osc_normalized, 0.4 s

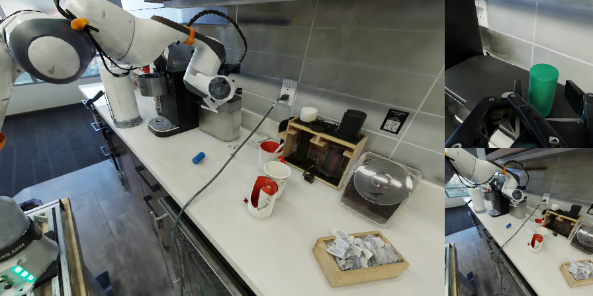R 846 139 253, 67 68 -29, 71 -70 -1, 55. Camera 246 -573 521, 53 65 -54, 78 -62 1

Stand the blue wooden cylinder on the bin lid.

[0.003, 0.002, 0.006, 0.000, 0.000, 0.000, -0.27]
